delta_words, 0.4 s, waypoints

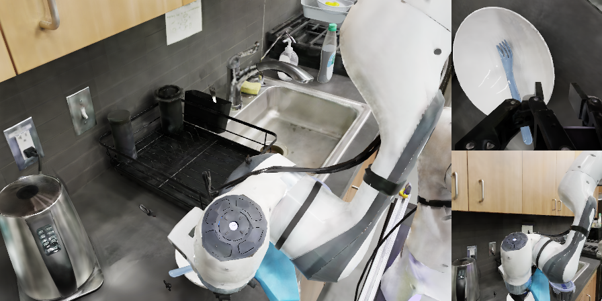R -8 619 422, -4 91 42, 7 42 -90, 35. Camera 726, 0 60 80, 100 0 0

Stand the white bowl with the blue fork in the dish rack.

R down 41 away 19 tipaway 0 open 1
